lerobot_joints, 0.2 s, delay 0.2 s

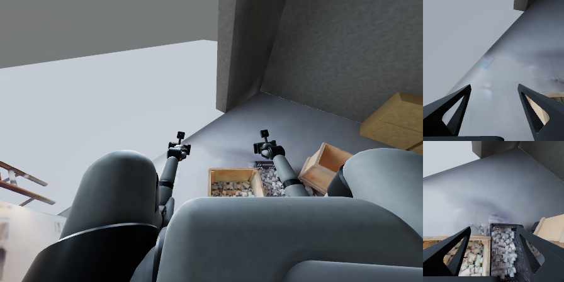R joints 5 15 0 -98 1 40 0, 597 -283 515, 75 -13 -65, 2 -98 21, 89. L joints 6 14 0 -98 0 39 0, 593 273 507, 75 11 -65, -3 -98 -21, 89. Torso joints 400. Base. Camera 63 60 1125, 69 0 -72, 0 -100 0
{"right_j1.pos": 4.7, "right_j2.pos": 15.2, "right_j3.pos": 0.0, "right_j4.pos": -97.7, "right_j5.pos": 0.6, "right_j6.pos": 40.1, "right_j7.pos": 0.0, "right_grip.pos": 99, "left_j1.pos": 5.9, "left_j2.pos": 14.2, "left_j3.pos": -0.4, "left_j4.pos": -97.8, "left_j5.pos": -0.4, "left_j6.pos": 39.2, "left_j7.pos": -0.5, "left_grip.pos": 99, "t1.pos": 400.0, "forward.pos": 0.0, "left.pos": 0.0, "turn_left.pos": 0.0}

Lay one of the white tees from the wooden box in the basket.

{"right_j1.pos": 4.7, "right_j2.pos": 15.2, "right_j3.pos": 0.0, "right_j4.pos": -97.7, "right_j5.pos": 0.6, "right_j6.pos": 40.1, "right_j7.pos": 0.0, "right_grip.pos": 99, "left_j1.pos": 5.9, "left_j2.pos": 14.2, "left_j3.pos": -0.4, "left_j4.pos": -97.8, "left_j5.pos": -0.4, "left_j6.pos": 39.2, "left_j7.pos": -0.5, "left_grip.pos": 99, "t1.pos": 400.0, "forward.pos": 12.2, "left.pos": 5.5, "turn_left.pos": 0.0}
